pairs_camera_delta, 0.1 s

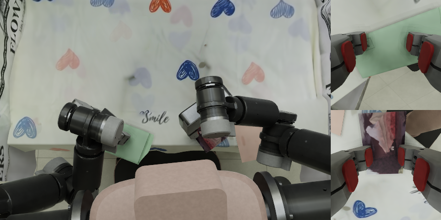R 119 56 1172, 6 27 96, -83 55 -10, 58. L -168 57 1163, 8 10 99, 74 66 -12, 90. Camera 1173, 0 -19 -98

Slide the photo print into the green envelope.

R: position x=+0 y=+6 z=-1 rotation rx=-0.6 ry=+0.1 rz=+0.3 grip=-1 | L: grip=-1
